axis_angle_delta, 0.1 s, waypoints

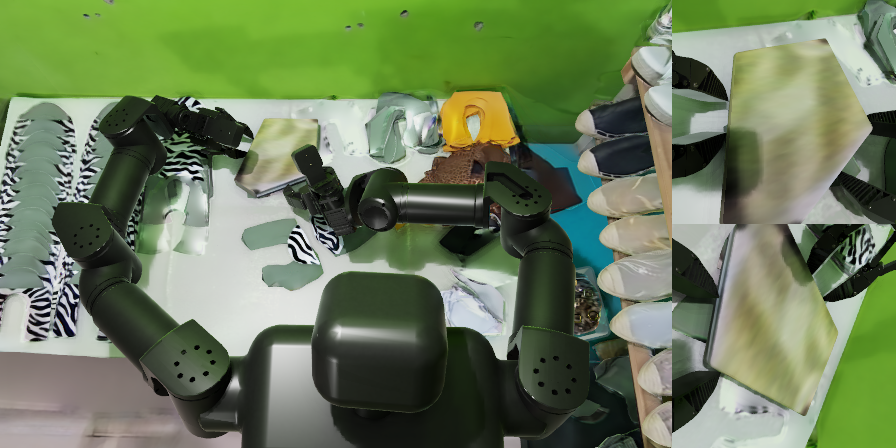R 480 128 17, 57 36 -74, 54 -84 1, 72. L 567 271 29, 16 -47 -87, -89 32 -34, 31. Camera -24 45 1207, 32 1 -95, 1 -100 0

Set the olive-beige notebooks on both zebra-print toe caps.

right position: 0.2 0.3 0.2; rotation: 0.62 0.77 -0.18 0.7; gripper: 6.7
left position: -0.3 -0.9 0.0; rotation: -0.57 0.13 -0.81 1.5; gripper: 3.1
